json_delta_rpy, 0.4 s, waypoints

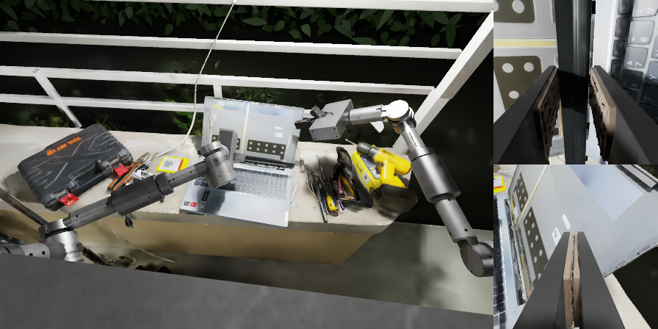R 721 -103 169, 36 74 -56, 90 -44 0, 0. L 625 122 75, 60 -4 -80, -80 5 -60, 19. Base. Head 7 51. Camera 85 9 722, 62 7 -78, 12 -99 0

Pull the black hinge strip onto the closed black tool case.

{"right": {"position": {"x": 4.6, "y": -49.6, "z": -4.9}, "rotation": {"roll": 2.5, "pitch": -1.9, "yaw": -3.3}}, "left": {"position": {"x": -19.3, "y": 34.9, "z": 30.7}, "rotation": {"roll": 0.4, "pitch": 1.2, "yaw": -0.5}, "grip": 0.18}, "base": {"forward": 0.0, "left": 0.0, "turn_left": -0.1}, "head": {"pan": -0.1, "tilt": -0.1}}
